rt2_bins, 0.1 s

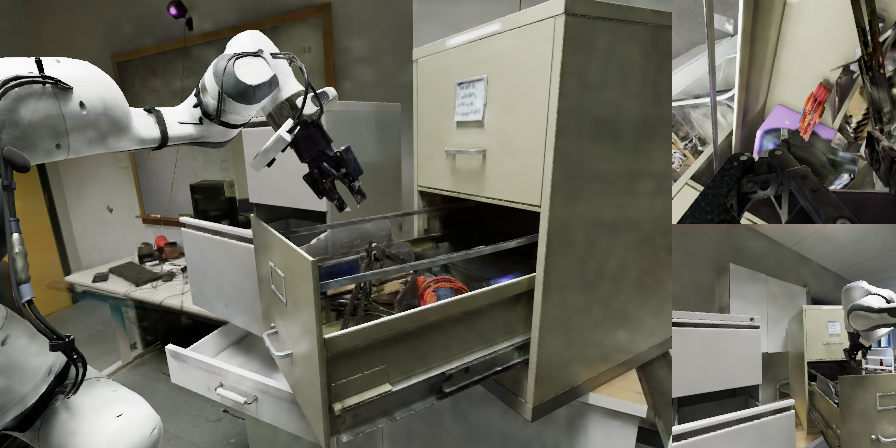R 423 -197 455, 23 -47 -85, 32 86 -39, 60. Camera -168 -551 589, 81 54 -24, 54 -84 -5

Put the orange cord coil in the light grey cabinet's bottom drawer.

0 133 123 123 132 125 125 79
